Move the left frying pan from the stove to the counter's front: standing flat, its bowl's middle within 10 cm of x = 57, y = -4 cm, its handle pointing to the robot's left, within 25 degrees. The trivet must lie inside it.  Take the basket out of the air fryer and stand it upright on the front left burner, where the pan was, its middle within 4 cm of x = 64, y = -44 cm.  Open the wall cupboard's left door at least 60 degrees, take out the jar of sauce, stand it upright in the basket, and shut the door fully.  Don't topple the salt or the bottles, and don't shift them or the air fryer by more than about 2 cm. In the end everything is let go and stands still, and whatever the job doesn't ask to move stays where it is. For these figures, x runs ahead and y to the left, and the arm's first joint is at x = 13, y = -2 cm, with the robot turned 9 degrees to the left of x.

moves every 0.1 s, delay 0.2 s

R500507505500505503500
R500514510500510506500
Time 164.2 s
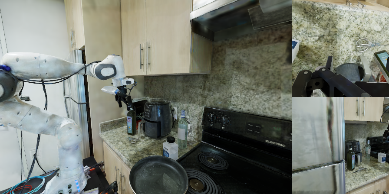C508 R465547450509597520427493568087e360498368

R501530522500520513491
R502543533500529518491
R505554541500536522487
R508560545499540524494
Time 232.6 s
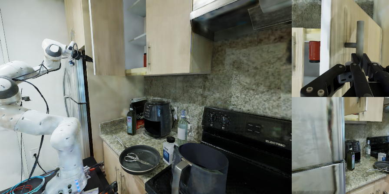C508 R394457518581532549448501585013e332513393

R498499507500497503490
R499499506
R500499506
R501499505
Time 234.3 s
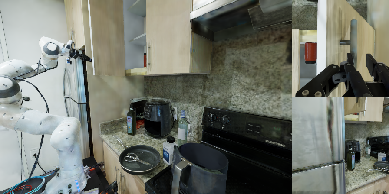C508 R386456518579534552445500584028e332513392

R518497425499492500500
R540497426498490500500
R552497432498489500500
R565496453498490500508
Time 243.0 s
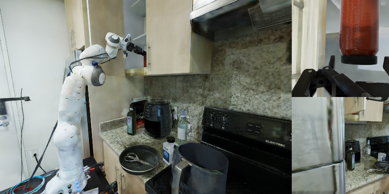C508 R503440533590540516483499598080e414489433

R514506506
R507504505
R503503503
R502503502e502505508
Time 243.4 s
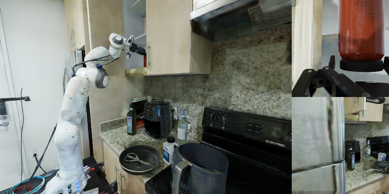C508 R508441535590541516483498598080e417491437

R502503501498500501460
R502504501498500501460
R501504503499500501460
R500503502500500501460
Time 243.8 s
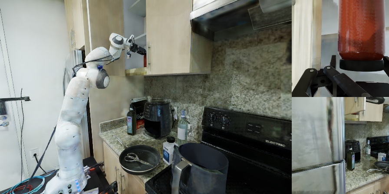C508 R508441535590541516483499599068e417492438

R500503502500500501460
R500504502500500501460
R499504502
R499503502
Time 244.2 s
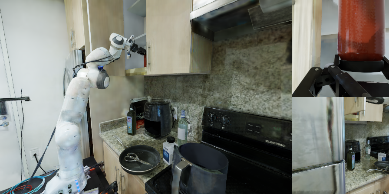C508 R509441535590541516483499599067e417492439

R499503502
R499503502
R495497501
R490491500
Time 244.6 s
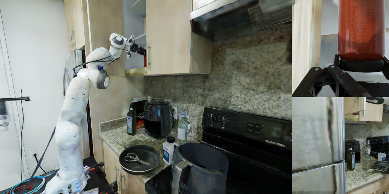C508 R508441535590541516483499599067e417493439

R476488497500495501490
R463486493500491500490
R459484483500485499490
R464486478500487497490
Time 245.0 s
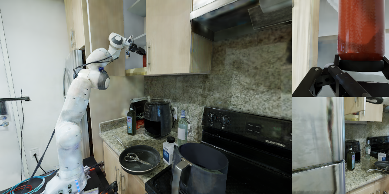C508 R504441537588544519479499598067e415492437

R465488470498487494490
R474492470498492492490
R472495465498489491490
R471495459499485491490
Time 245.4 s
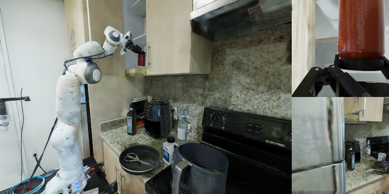C508 R493438535579548538459495591067e406485424

R469493454501482492490
R469491448502482492490
R473490453503486493490
R479491461504489494490
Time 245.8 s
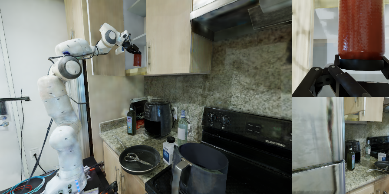C508 R485439531571548552442498582067e391482414

R488492472504494494490
R496491481504498495490
R501490487504501495490
R503488489505501495490
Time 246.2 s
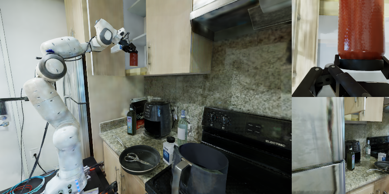C508 R478440523565547560432499573067e382483405

R503485490505501495490
R503484489505501495490
R502485489504502496490
R500490491503502497490
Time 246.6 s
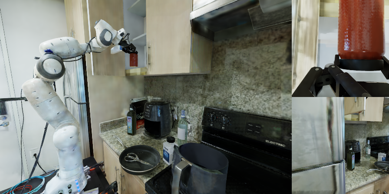C508 R478440522565545561432500573067e380483403

R500495495
R501499498
R502501501
R502501502
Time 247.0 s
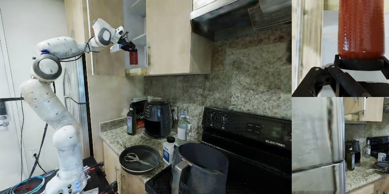C508 R478437519567542561433500574067e378483402

R502500503
R500499503
R500499503
R500498503
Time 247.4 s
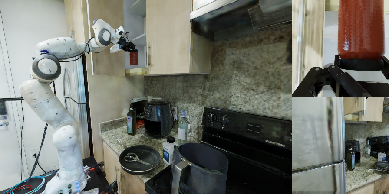C508 R478437519567542561433500574067e378483402

R501498502
R501498502
R501498502
R501498502
R501498501
R500497501
R500498501
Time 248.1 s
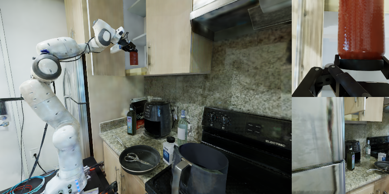C508 R478438519567542561433500574067e378483403

hold
hold
hold
hold
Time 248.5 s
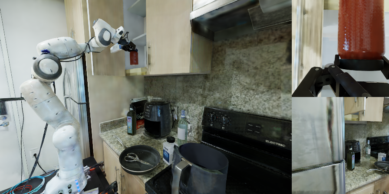C508 R478437520567541561433500574067e378483403

hold
R502503491
R505506484500501500490
R514513465499504500490
R520521448499505501490
R528531432499508501490
R533538423498509501490
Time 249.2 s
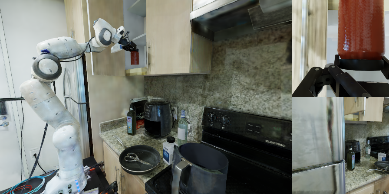C508 R481437516568542560435499576067e378483402

R538545423498512502490
R541551426498513503490
R546554431497515503490
R550556435496517503490
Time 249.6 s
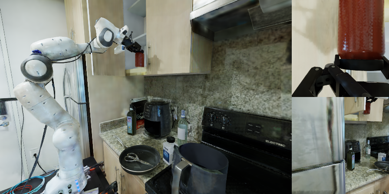C508 R496447494574545550446496584067e373485397

R553556438496519504490
R555556441497520505490
R555555442498521505490e503498517
R556554443498521505490e508497519
